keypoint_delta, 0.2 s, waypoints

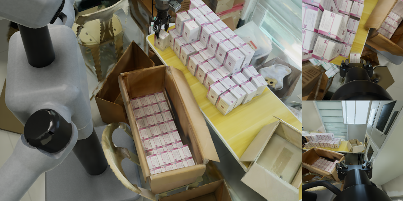R 87 850 126, 67 58 47, 58 -2 -81, 88. L 55 1045 1038, 0 100 0, -68 0 -73, 58. Camera 1131, 0 86 52, 100 0 0

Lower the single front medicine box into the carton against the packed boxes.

L500501500510500513486500488
